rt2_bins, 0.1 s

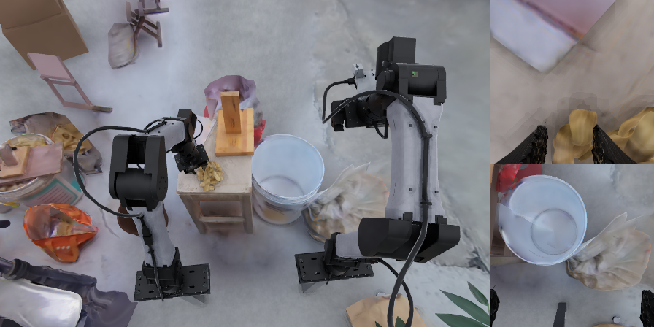R 277 -275 312, 46 -1 -89, 0 -100 1, 94. L 358 155 16, 3 -11 -99, 29 -95 12, 33. Camera -141 19 834, 53 -3 -85, -10 -100 -2

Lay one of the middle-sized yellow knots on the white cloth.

0 128 128 128 128 128 128 0 127 128 128 128 130 128 220
